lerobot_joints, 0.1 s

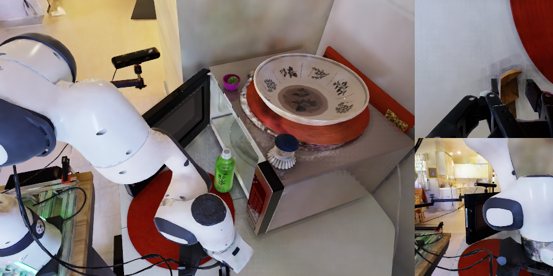R joints -10 32 -6 -130 20 171 -22, 531 -172 28, 15 -4 -99, 22 98 0, 39. Camera 414 -394 851, 17 64 -74, 97 -26 0
{"j1.pos": -9.5, "j2.pos": 32.1, "j3.pos": -6.0, "j4.pos": -130.1, "j5.pos": 20.0, "j6.pos": 171.3, "j7.pos": -21.7, "grip.pos": 45}

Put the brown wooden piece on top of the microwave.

{"j1.pos": -11.0, "j2.pos": 34.4, "j3.pos": -4.5, "j4.pos": -128.0, "j5.pos": 20.3, "j6.pos": 172.3, "j7.pos": -22.3, "grip.pos": 41}
